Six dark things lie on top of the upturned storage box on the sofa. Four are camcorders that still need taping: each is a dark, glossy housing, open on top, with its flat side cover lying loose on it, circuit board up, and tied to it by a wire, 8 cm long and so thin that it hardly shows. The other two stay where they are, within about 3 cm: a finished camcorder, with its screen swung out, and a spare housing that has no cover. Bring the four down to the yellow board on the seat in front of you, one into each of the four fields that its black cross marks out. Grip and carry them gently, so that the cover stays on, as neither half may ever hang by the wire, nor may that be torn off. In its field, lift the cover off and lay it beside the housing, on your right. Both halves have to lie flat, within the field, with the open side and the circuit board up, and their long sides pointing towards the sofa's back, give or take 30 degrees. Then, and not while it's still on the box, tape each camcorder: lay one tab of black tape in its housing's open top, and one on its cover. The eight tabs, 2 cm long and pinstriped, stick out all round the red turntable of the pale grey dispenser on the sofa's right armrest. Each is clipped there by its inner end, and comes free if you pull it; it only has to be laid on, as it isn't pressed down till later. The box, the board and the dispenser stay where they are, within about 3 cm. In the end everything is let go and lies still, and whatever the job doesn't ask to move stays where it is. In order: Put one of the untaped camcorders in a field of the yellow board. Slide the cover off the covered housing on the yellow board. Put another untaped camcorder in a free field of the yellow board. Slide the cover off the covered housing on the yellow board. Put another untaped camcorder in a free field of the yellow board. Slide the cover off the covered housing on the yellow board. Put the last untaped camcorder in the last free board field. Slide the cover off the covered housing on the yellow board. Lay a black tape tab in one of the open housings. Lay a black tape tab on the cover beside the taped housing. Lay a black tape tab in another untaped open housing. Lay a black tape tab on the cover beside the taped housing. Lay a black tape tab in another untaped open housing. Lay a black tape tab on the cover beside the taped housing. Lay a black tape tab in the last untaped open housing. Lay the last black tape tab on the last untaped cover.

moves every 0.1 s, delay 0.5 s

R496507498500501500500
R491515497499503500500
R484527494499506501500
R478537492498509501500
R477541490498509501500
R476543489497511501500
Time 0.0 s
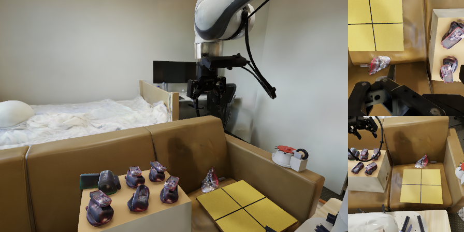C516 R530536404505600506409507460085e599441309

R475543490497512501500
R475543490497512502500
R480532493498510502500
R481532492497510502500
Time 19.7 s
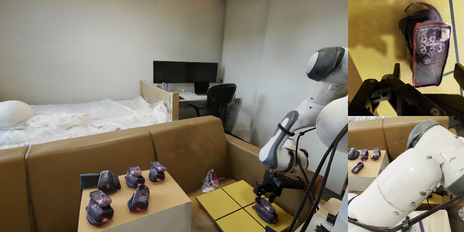C516 R613663427480598492404479483064e634498384

R501499500501500500460
R501499500501500500460
hold
hold
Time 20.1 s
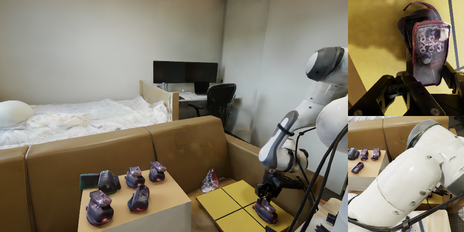C516 R612663427480598492404479483043e633498385

hold
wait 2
R500499498
R500499498
R500499498
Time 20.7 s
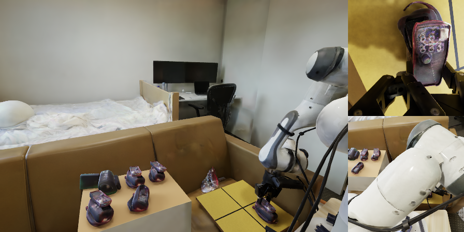C516 R613663427480598493404479483043e633498385

R500499498
R500499498
R500499498
R500499498
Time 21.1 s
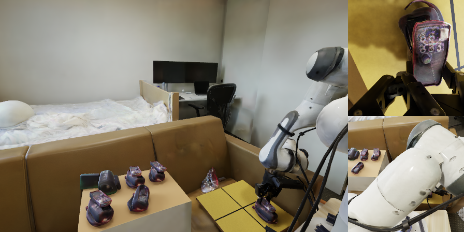C516 R613663427480598493404480483043e633498385

hold
hold
hold
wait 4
R503494502500499499490
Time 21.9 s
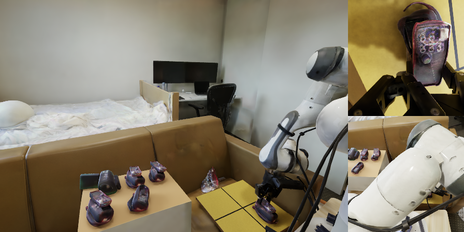C516 R613663427480598493404479483043e633498384

R506489503500498499490
R516490506503494495490
R525492508505491492490
R531498509507488489490
R532502511509486487490
R527511511508487488490
R521517510507489490490
R512517509504492494490
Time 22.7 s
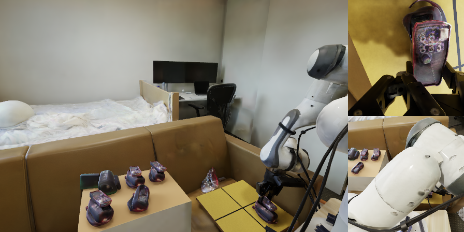C516 R617661428484599495404483479043e632496384

R505523507503495496490
R502526507502497498490
R502528507
R501528507
